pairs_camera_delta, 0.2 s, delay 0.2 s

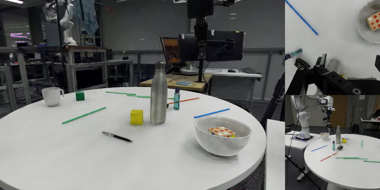R 190 -127 544, 15 91 38, -27 40 -87, 88. Camera 285, 0 -97 -24

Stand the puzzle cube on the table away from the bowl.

position x=+11 y=+72 z=-37 rotation rx=-4.7 ry=-8.9 rz=-4.0
